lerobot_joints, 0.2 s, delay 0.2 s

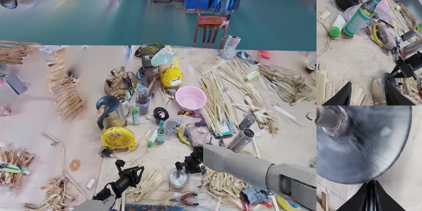R joints -38 -32 89 63 1 -14 49, 421 -135 29, -20 19 -96, 96 23 -16, 10. L joints -15 40 -34 -92 67 -2 12, 399 142 171, 70 -60 -38, -26 -71 65, 43. Torso joints -123. Base. Camera 163 60 1009, 61 -2 -79, 0 -100 2
{"right_j1.pos": -37.9, "right_j2.pos": -31.7, "right_j3.pos": 89.4, "right_j4.pos": 63.1, "right_j5.pos": 1.2, "right_j6.pos": -14.3, "right_j7.pos": 49.0, "right_grip.pos": 12, "left_j1.pos": -15.0, "left_j2.pos": 39.8, "left_j3.pos": -34.3, "left_j4.pos": -92.4, "left_j5.pos": 66.8, "left_j6.pos": -2.1, "left_j7.pos": 11.9, "left_grip.pos": 48, "t1.pos": -122.5, "forward.pos": 0.0, "left.pos": 0.0, "turn_left.pos": 0.0}

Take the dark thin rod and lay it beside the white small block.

{"right_j1.pos": -40.2, "right_j2.pos": -37.6, "right_j3.pos": 82.8, "right_j4.pos": 73.6, "right_j5.pos": -6.1, "right_j6.pos": -22.2, "right_j7.pos": 50.7, "right_grip.pos": 0, "left_j1.pos": -15.0, "left_j2.pos": 39.8, "left_j3.pos": -34.3, "left_j4.pos": -92.4, "left_j5.pos": 66.8, "left_j6.pos": -2.1, "left_j7.pos": 11.9, "left_grip.pos": 49, "t1.pos": -122.5, "forward.pos": 0.0, "left.pos": 0.0, "turn_left.pos": 0.0}
